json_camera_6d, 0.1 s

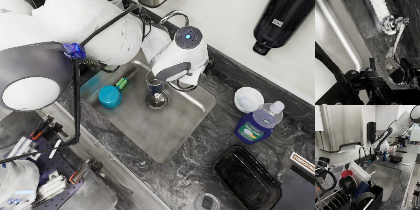R 181 -127 853, 29 15 94, 86 -46 -19, 44. Camera 781, 0 -46 -89
{"arm": {"position": [0.181, -0.127, 0.853], "rotation": [-0.409, -0.873, 0.267, 0.864, -0.464, -0.194], "gripper": 0.044}}

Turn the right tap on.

{"arm": {"position": [0.170, -0.122, 0.850], "rotation": [-0.407, -0.873, 0.269, 0.866, -0.462, -0.189], "gripper": 0.044}}
